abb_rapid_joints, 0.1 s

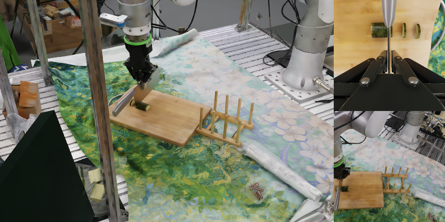R joints 3 -34 -5 92 0 32 -35, 649 -129 98, -7 -4 -100, 55 -84 0, 5. Camera 1102 989 845, -36 -73 -58, -90 44 0
MoveAbsJ [3.3,-34.5,-5.0,91.9,0.4,32.3,-34.5], vmax, fine, tool0;
g_MoveTo 4.7;

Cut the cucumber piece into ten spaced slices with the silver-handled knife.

MoveAbsJ [3.6,-34.3,-4.8,93.5,0.4,33.2,-34.2], vmax, fine, tool0;
g_MoveTo 0.0;
